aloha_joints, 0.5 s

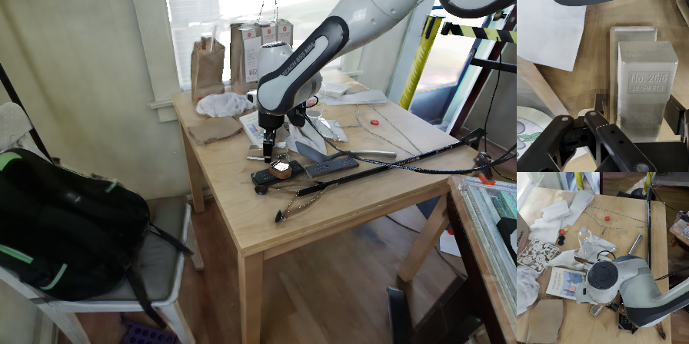R joints -20 55 -5 -88 7 142 -34, 286 629 15, 0 -1 -100, -99 -11 0, 58. Camera -466 484 571, 75 18 -63, 25 -97 2
[-0.350, 0.961, -0.086, -1.534, 0.117, 2.481, -0.597, 0.66]

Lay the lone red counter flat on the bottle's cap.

[-0.354, 0.944, -0.083, -1.549, 0.117, 2.487, -0.602, 0.66]
